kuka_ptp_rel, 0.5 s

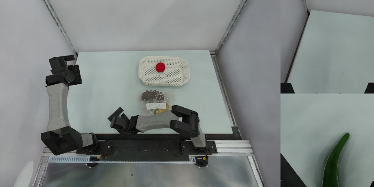R joints 80 115 75 -19 19 28, 110 129 20, 40 42 -82, 73 -69 0, 43. L joints 15 74 77 -49 5 5, 317 382 246, 70 10 -71, 14 -99 0, 38. Camera -177 1 955, 50 3 -87, 0 -100 -3

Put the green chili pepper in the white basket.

R: PTP_REL {A1 -0.06, A2 0.18, A3 -0.15, A4 0.35, A5 0.00, A6 -0.02}
R: GRIP(43.7)
L: GRIP(38.0)
